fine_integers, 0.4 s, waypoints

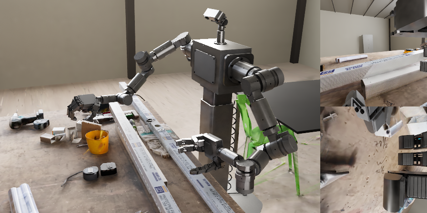R 706 -360 56, 32 -3 -95, -92 22 -32, 39, tips -59 -67 136, -68 -113 134, -44 -131 133, -6 -90 64. L 367 427 130, 93 1 -36, 13 -94 32, 129, tips -62 47 146, -94 191 126, -74 219 119, -11 105 32. Camera 943 1678 861, -32 -88 -34, -94 34 0
70612,-35966,5642,-17924,22614,-3228,3922,-5903,-6683,13620,-6809,-11315,13439,-4438,-13132,13346,-556,-9024,6446,36690,42656,13011,24055,4275,16536,12894,-6165,4720,14649,-9442,19145,12619,-7378,21911,11929,-1113,10490,3228

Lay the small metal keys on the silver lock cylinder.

71221,-35803,5675,-18059,22573,-3230,4118,-5909,-6697,13611,-6794,-11285,13420,-4423,-13098,13327,-564,-9005,6379,36691,42661,13007,24047,4255,16531,12900,-6166,4710,14652,-9467,19184,12606,-7378,21911,11929,-1113,10490,3228
